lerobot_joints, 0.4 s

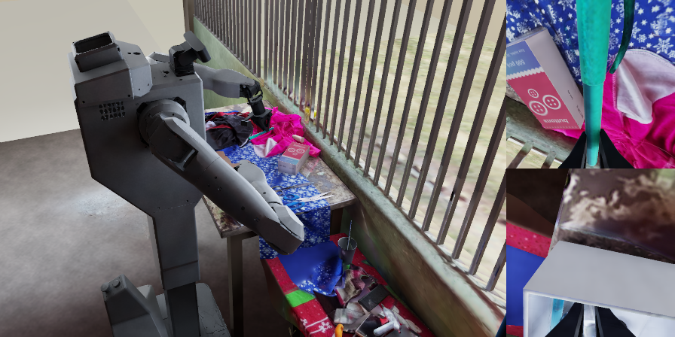R joints -48 -44 93 124 49 25 83, 294 -62 205, 3 -5 -100, -33 94 -5, 9. L joints 46 73 -61 -111 -34 -27 59, 537 319 347, 29 -16 -94, -34 91 -26, 10. Camera -240 -1430 1437, 31 76 -56, 93 -38 0
{"right_j1.pos": -48.1, "right_j2.pos": -44.4, "right_j3.pos": 92.9, "right_j4.pos": 124.4, "right_j5.pos": 48.6, "right_j6.pos": 24.7, "right_j7.pos": 83.4, "right_grip.pos": 10, "left_j1.pos": 46.0, "left_j2.pos": 72.8, "left_j3.pos": -60.8, "left_j4.pos": -111.4, "left_j5.pos": -34.4, "left_j6.pos": -26.8, "left_j7.pos": 59.1, "left_grip.pos": 11}

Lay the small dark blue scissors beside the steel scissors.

{"right_j1.pos": -49.1, "right_j2.pos": -45.0, "right_j3.pos": 91.9, "right_j4.pos": 126.8, "right_j5.pos": 45.7, "right_j6.pos": 24.3, "right_j7.pos": 85.4, "right_grip.pos": 0, "left_j1.pos": 46.0, "left_j2.pos": 72.8, "left_j3.pos": -60.8, "left_j4.pos": -111.4, "left_j5.pos": -34.4, "left_j6.pos": -26.8, "left_j7.pos": 59.1, "left_grip.pos": 0}
